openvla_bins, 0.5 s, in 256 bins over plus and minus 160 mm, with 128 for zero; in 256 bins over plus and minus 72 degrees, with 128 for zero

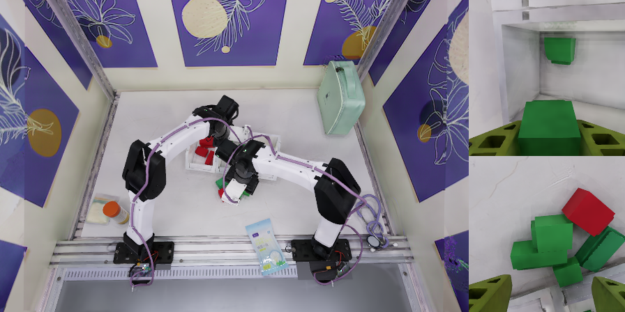R 18 107 924, -11 45 89, -89 -44 11, 56. L -24 -67 1000, 22 17 96, -9 98 -15, 31. Camera 946, -1 -50 -86

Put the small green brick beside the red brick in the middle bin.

128 128 128 128 128 128 155 131 140 168 128 128 128 50
